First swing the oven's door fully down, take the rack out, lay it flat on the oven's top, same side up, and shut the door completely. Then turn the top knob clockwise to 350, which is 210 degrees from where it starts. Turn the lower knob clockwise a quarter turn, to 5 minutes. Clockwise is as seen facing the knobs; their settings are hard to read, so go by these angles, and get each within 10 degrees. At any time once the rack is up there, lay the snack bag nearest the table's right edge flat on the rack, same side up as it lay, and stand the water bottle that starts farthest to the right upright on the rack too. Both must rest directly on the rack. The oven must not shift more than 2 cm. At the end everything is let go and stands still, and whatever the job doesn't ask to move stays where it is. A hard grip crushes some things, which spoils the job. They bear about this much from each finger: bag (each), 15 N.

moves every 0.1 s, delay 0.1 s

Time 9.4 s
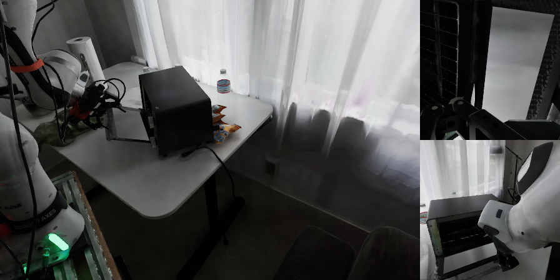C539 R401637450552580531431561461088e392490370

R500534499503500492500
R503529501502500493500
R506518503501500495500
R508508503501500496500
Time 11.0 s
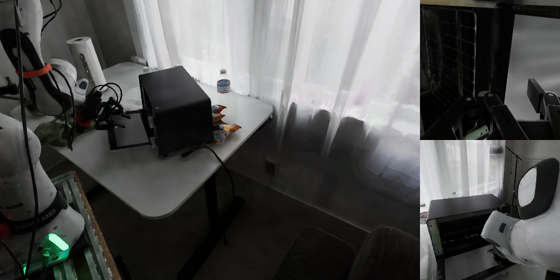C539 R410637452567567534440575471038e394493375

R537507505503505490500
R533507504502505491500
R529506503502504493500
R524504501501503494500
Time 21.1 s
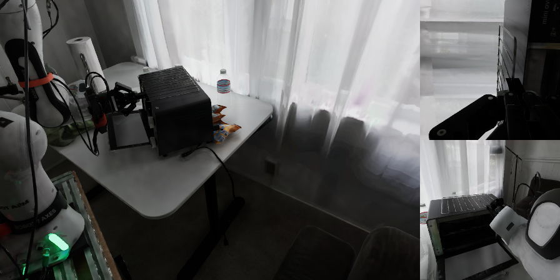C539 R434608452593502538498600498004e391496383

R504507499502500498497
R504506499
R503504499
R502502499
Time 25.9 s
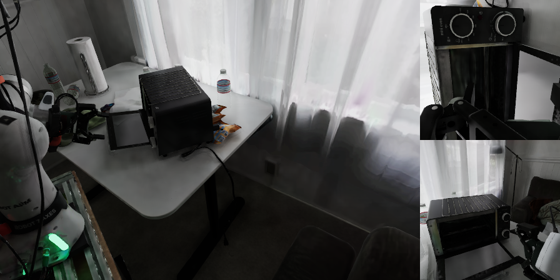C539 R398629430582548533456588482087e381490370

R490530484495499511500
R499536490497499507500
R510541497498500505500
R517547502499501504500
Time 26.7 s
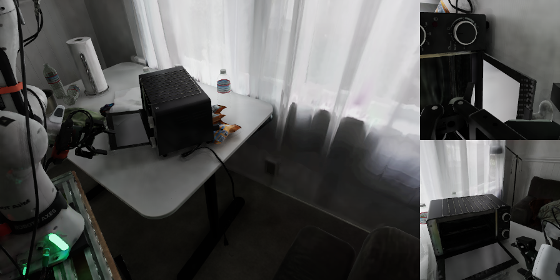C539 R402644428576557531448582477087e386495380

R518510509
R510508505
R505501503
R503494503
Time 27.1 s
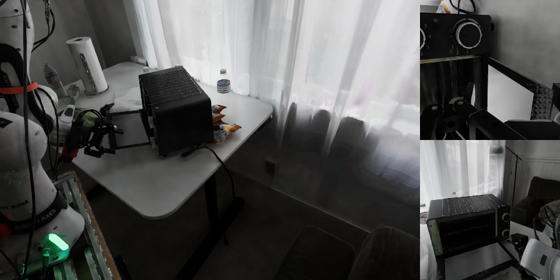C539 R407645430577556530448583477087e389496382

R506478504
R509463504
R516449505501499500500
R522438505502499498500
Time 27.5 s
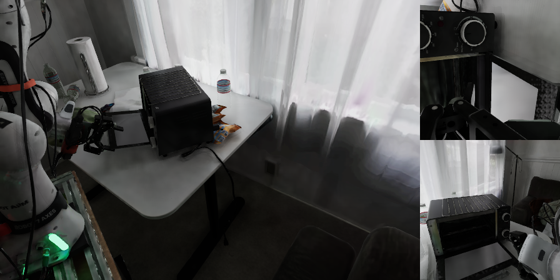C539 R407640432576558529447581477087e387492374

R530434508503498497500
R537435509503498496500
R544441510503499496500
R549447510502500496500
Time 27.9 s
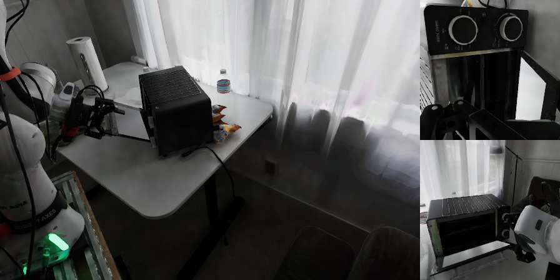C539 R415623436577555532449584479088e382487357

R550458510501500497500
R550467511
R542478509
R541485511500498498500
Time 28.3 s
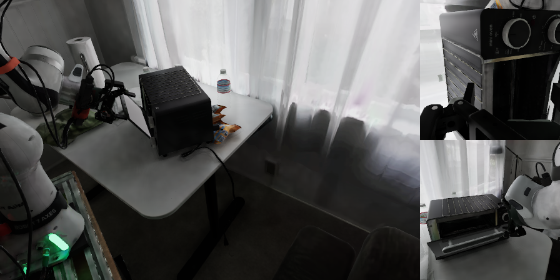C539 R427611440579552532451585481088e380485346

R541490513
R541495514
R544496515500499498500
R541499514
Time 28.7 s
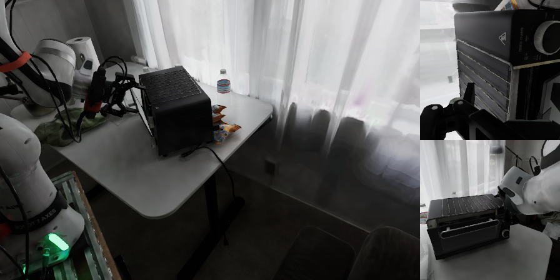C539 R435608443579551533453586481088e381485346

R536503513
R523507509
R514509506
R502508501499499500500
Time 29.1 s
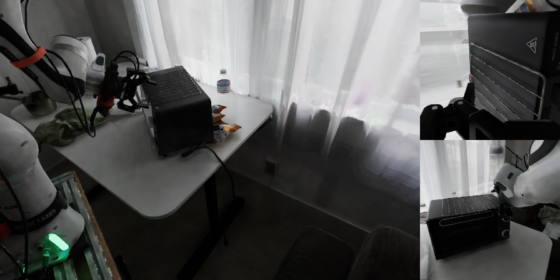C539 R444607446581549533455587482088e384485349

R494506497500499499500
R480503491501499496500
R468500484501499493500
R466499481502500492500
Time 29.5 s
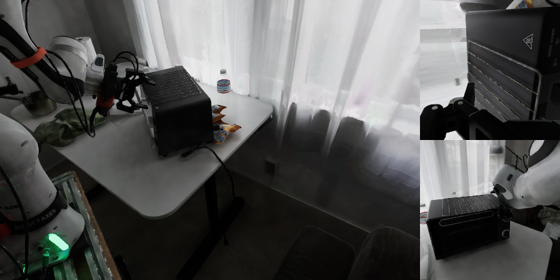C539 R440608446581548534456588481088e383485349

R471500477500499488476
R479502475497498485476
R490510474492497483479
R497518476488496482488
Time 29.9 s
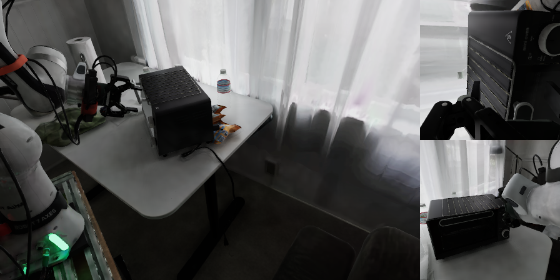C539 R431607440586538535469592477067e381485350

R501524478485496481500
R502528481483495481500
R501530485482494482500
R501529489483493484500
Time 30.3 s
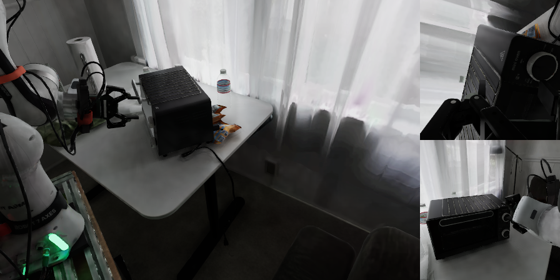C539 R432612432591525532488592463063e384487360

R500525493486494487500
R499521496489494489500
R498518499491495490500
R498515500492495492500
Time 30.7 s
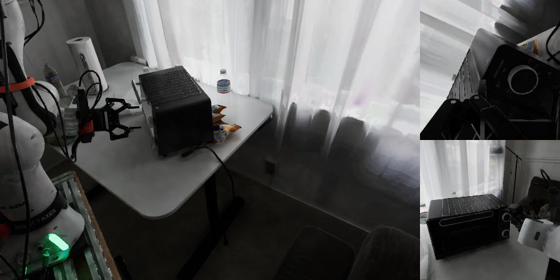C539 R432617428593517533501587451063e388491373

R499515501493496493500
R500513502494496494500
R500512502494496494500
R501512502494497494500
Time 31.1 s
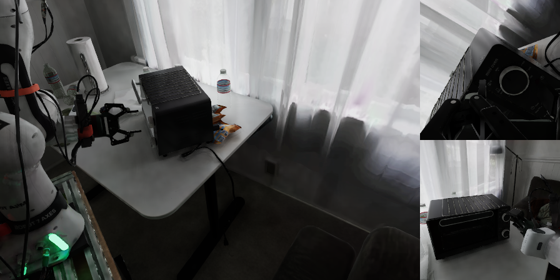C539 R432620427593513534508584446063e390495380

R501510503474494488500
R501509505455492481500
R501507506440490476500
R500505507433490474500
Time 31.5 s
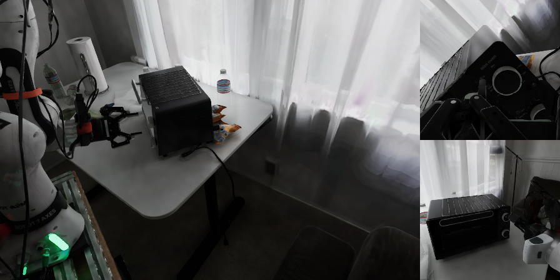C539 R432621426593511535523557421063e391497384

R500504506431490474500
R500504506429489473500
R501504506428489473500
R501504505427489473500
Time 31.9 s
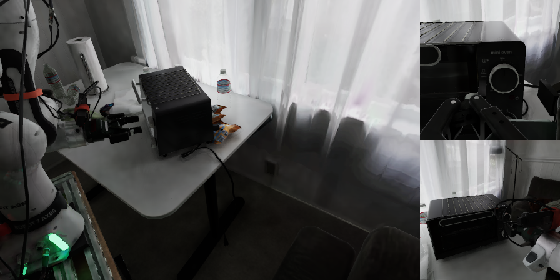C539 R432621426593511535536484408063e391498385

R501504505427489473500
R501505505426489473500
R500505505447492481500
R500505505468494489500
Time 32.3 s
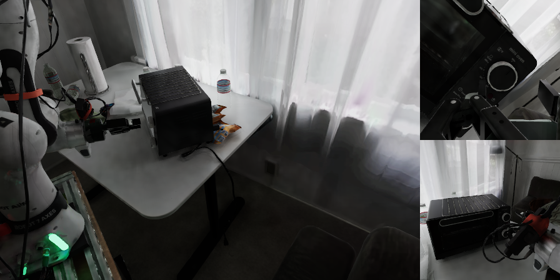C539 R432620426593510535529422445063e390498385

R500506504484496496500
R501506504493497499500
R501506504496498500500
R501506504498498501500
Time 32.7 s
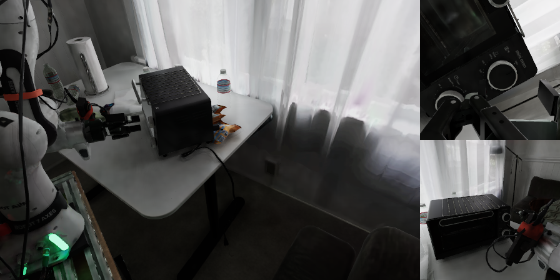C539 R432620426593510535526414456063e390498385

R500506504
R500505503
R500504502
R500503501
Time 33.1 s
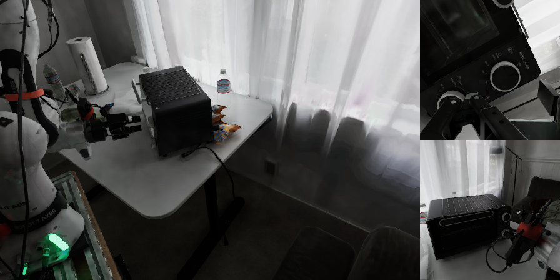C539 R432621427593511536527414457063e390498385

hold
hold
hold
hold
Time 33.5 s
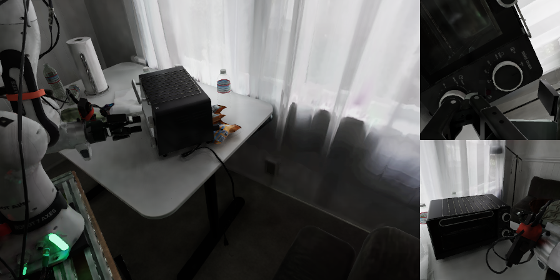C539 R432622427592511537527414458063e390498385

hold
R504500502
R509501504
R517502507
R523503509
R523503508
R522504506
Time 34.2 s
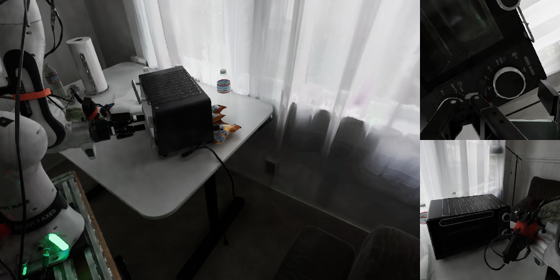C539 R437622430592510538527414457063e392498386

R515503503499502501460
R509503501499501501460
R505502500499501501460
R503502500499501500460
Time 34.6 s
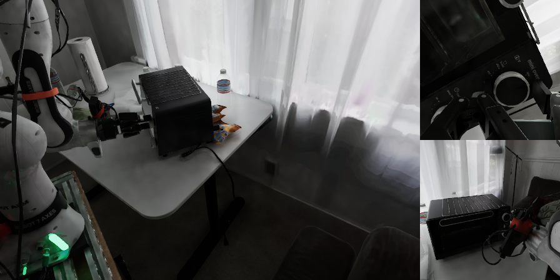C539 R439623431592511538528414457043e393498386

R504501499499501500460
R504501499499501500460
R504501499499501500460
R504501499
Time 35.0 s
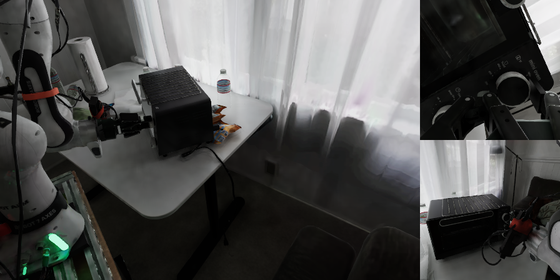C539 R439623431592511538528414457042e393498386

R504501499
R504501499
R504501499
R504501499520504508490
R504501499540506516490
R504501499557508523490
R504501499565509526490
R504501500568509527490
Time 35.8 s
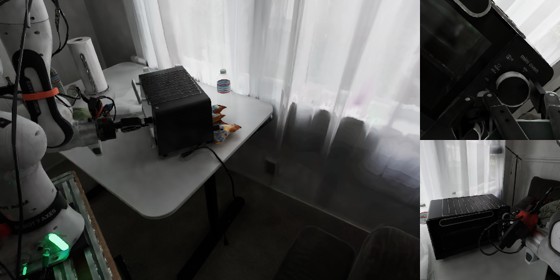C539 R440622431592511538536440428042e394498386

R503502500570510528490
R503502501571510528490
R503502501571510528490
R503502502571510528490
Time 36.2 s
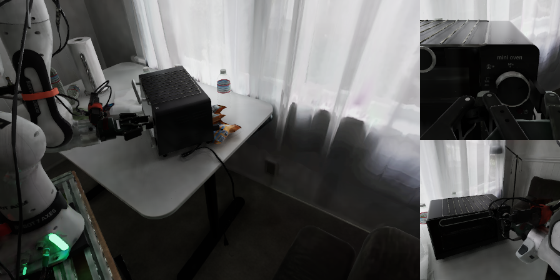C539 R440622430592511538537511408042e394498386

R502502502571510528490
R502502503571510528490
R502502504572510529490
R502501504572510529490
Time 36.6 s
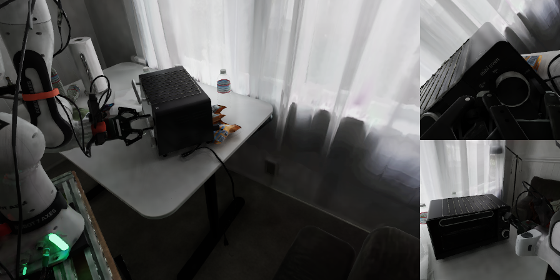C539 R440623430592511538517576438042e395499386

R502501505572510529490
R502500505571510528490
R502500505571510528490
R502499505571510528490
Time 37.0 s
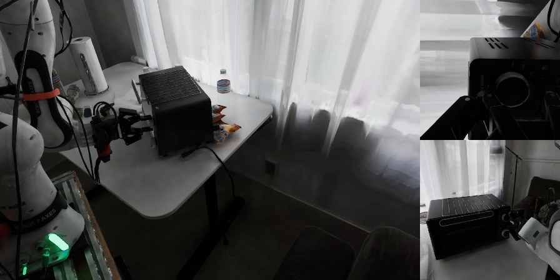C539 R440624430592511537483598512042e397499386

R502498505571510528490
R502498505563508524490
R502497505554507520490
R502496505535505513490
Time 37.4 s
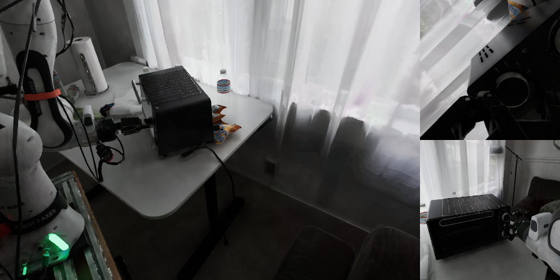C539 R440624430592512536465563569042e398499386

R502496504520503507490
R502496504510502503522
R502496504506501501522
R502496504504501501522
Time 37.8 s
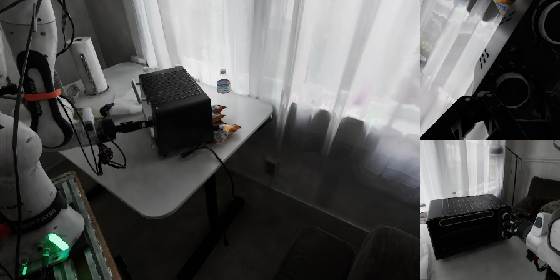C539 R440624431592512537463550578048e398499386

R503496502503501500516
R502497499502501500507
R502498498
R500498498
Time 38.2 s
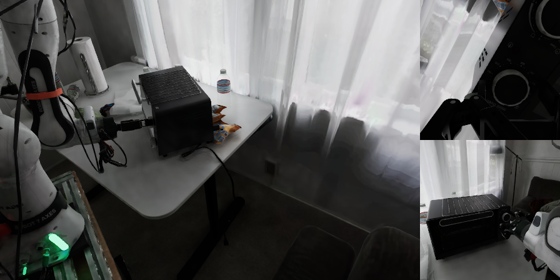C539 R440623432593512536463548580064e399499385

R499499498
R499499498
R499500498
R500500498
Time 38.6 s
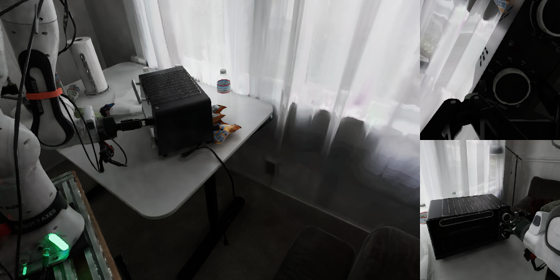C539 R440623431593511536463548580064e400499385

hold
R500500499478497491500
R500500500456494483500
R500500501438492476500
R500500502429491472500
R500500502424491471500
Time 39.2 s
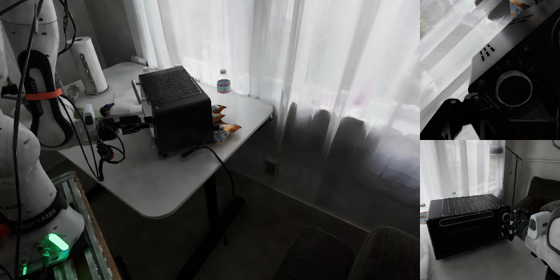C539 R440623431592512536469579553064e399499385

R499499503422490469500
R499499503420490469500
R499499503419490468500
R500500503417491468500
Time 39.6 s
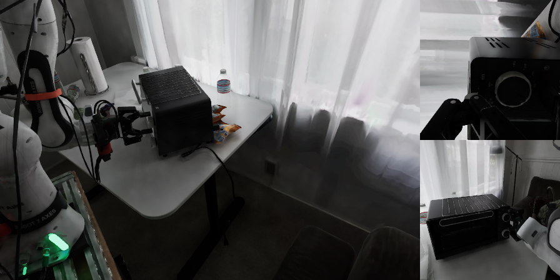C539 R440623430592511537498597475064e398499386

R500500502416491467500
R500500502415491467500
R500500503414491467500
R497504502433493474500
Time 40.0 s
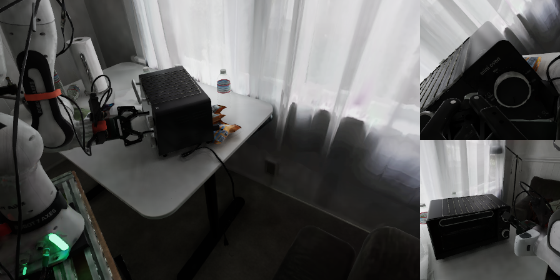C539 R441623430592511537527552419064e397499386

R495508501451495482500
R489518499464497487500
R485527496472498490500
R487536496473498490500
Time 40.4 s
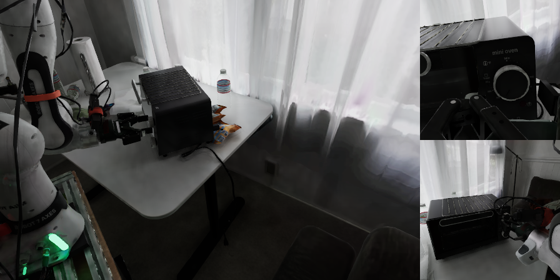C539 R439625430592512538537511408064e396501389

R489542497473498489500e494540546
R498545501474499489500e496544546
R505544504476499489500
R507534506482500491500
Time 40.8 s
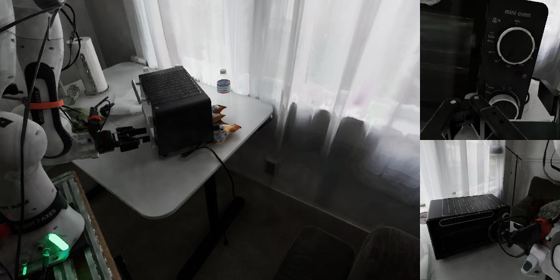C539 R436637427591513539540481411064e396510399

R507526508486500493500
R507520509489499494500
R504512509492499496500
R503507508495499497500
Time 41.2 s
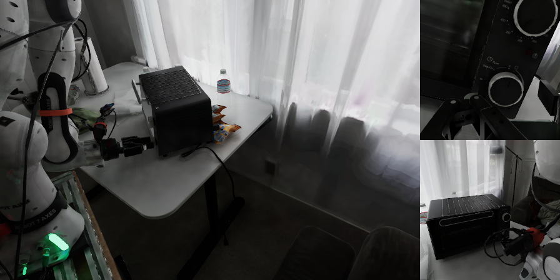C539 R437644428592513537539469413064e397517405

R502503507497499497460
R501501507498499498460
R501500507498499498460
R501500507498499498460
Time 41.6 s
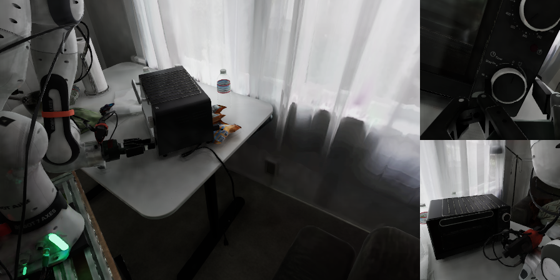C539 R437645428592513537540468414047e397519406

R504499503499501498460
R504499502499501499460
R504499502500501499460
R504499502
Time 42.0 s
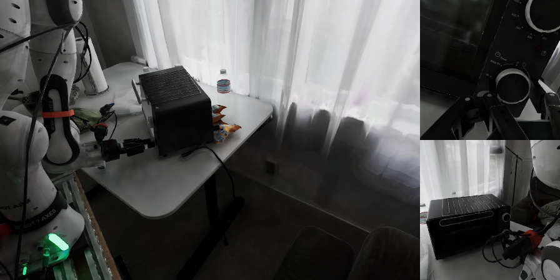C539 R437645429591513539541466415042e396519407

R504499502
R504499502
R504499502
R504499502518504507490
R504499502537507514490
R504499502552509521490
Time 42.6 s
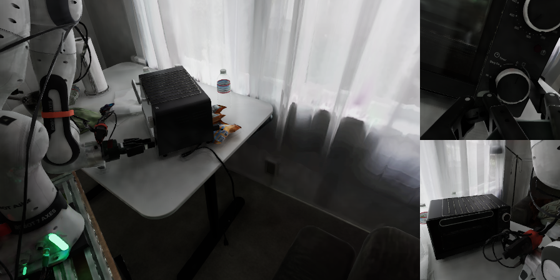C539 R437645429591513539541479411042e396519407

R504499502560510524490
R504499502563511525490
R504499502564511526490
R504499502565511526490
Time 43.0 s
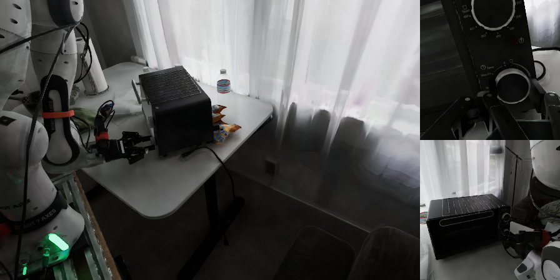C539 R437645429591512539533534412042e397519407

R504499502565511526490
R504499502557510523490
R504499503549509520490
R504499503532506514490
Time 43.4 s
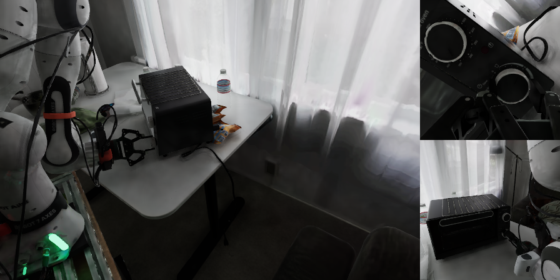C539 R437645429592512538509587452042e400521407

R504499503519504508490e508498497
R504499503510503505522e505498497
R504499503506502503522
R504499503504502502522
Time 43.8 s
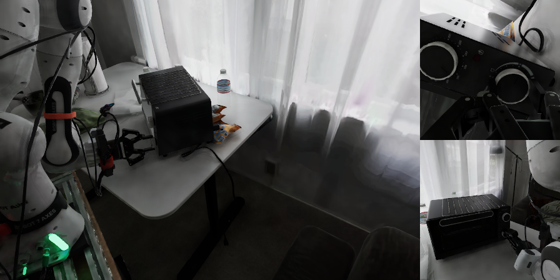C539 R437645429592512538503593464048e402521407

R503500501503502502515
R502500499502501502507
R500501498
R498501498
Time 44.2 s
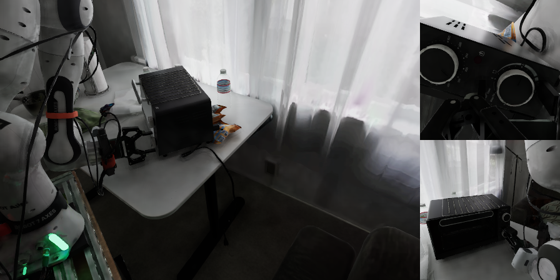C539 R438645430592511537502594467064e402521407

R497501498
R497501498
R497500498
hold
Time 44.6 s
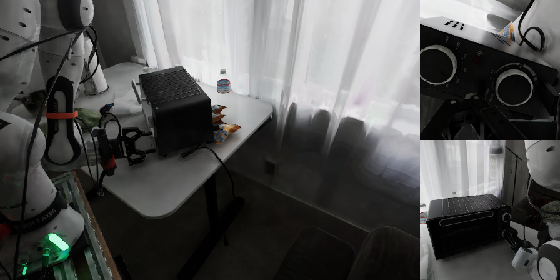C539 R438645430592512537501594467064e403521407

hold
R495498498
R491497497
R488496495
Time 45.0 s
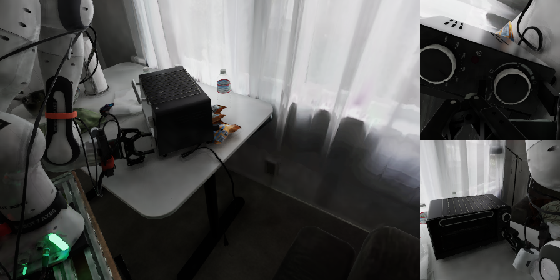C539 R436645430592513538501594466064e402521407

R491496495
R492495494
R493494494
R492493494501502498500
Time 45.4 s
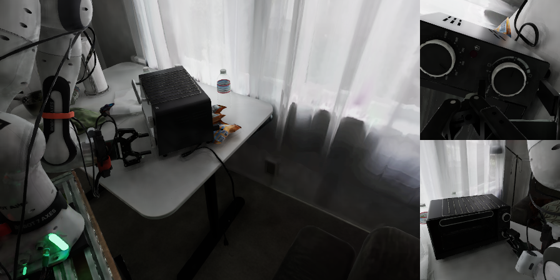C539 R434646429591514538499594466064e402520407

R490493494501502498500
R490492494501502497500
R492492495500501497500
R495492496500501496500
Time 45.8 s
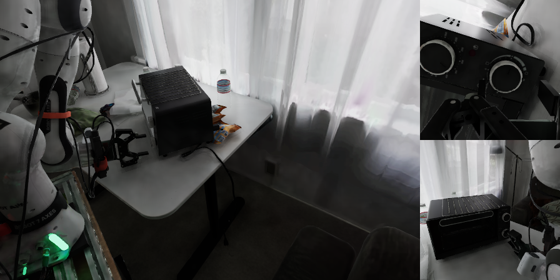C539 R431646428591515537498594466064e401520407

R497493497501501496500
R498493498501501496500
R497493498501501496500
R497493498501501496500
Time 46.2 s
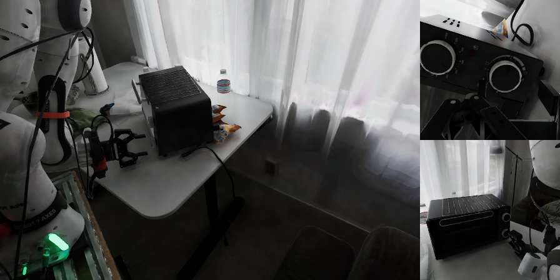C539 R431645427592515537498594466064e401520407

R497495499
R497497501
hold
R501502501
